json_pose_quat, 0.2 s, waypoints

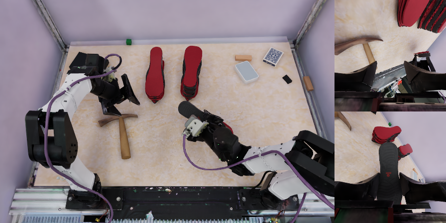R 271 -75 112, 84 50 -22, 52 -59 61, 64. L 316 198 129, 19 -46 -87, 23 -84 50, 87. Camera -165 15 956, 49 3 -87, 1 -100 -3
{"right": {"position": [0.271, -0.075, 0.112], "rotation": [0.042, 0.640, 0.448, 0.622], "gripper": 0.064}, "left": {"position": [0.316, 0.198, 0.129], "rotation": [0.251, 0.956, 0.138, 0.065], "gripper": 0.087}}

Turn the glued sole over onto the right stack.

{"right": {"position": [0.271, -0.061, 0.165], "rotation": [0.036, 0.484, 0.527, 0.697], "gripper": 0.030}, "left": {"position": [0.319, 0.148, 0.163], "rotation": [0.437, 0.893, 0.087, 0.065], "gripper": 0.088}}
